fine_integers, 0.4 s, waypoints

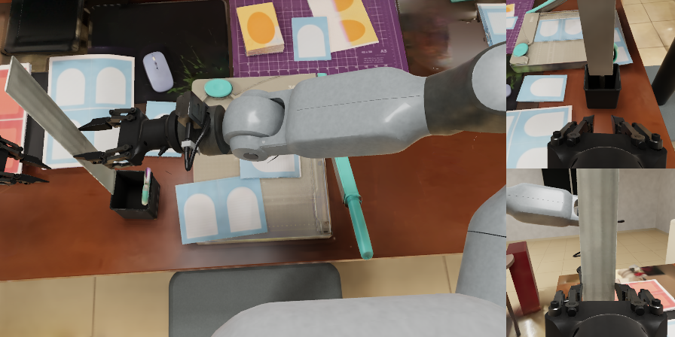R 408 282 355, 6 95 -30, 100 -8 -5, 50. L 408 408 200, -6 -64 -76, -100 10 0, 27. Camera 111 10 1088, 31 -2 -95, -5 -100 0
40834,28170,35471,-15126,-13475,-10557,5006,40790,40838,19964,17134,-18902,6256,2750

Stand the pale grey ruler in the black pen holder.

40912,27999,34391,-15164,-13431,-10570,773,40774,40866,19937,17137,-18899,6250,2719
